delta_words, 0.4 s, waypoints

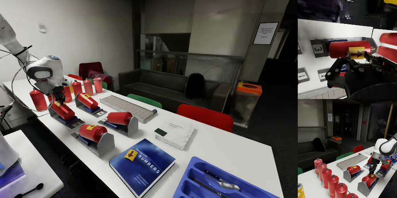R -653 419 830, -25 95 16, -81 -30 51, 56. Camera 570, 1 41 91, 100 -2 0

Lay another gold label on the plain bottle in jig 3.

R right 1 down 1 away 4 tipaway 0 close 40
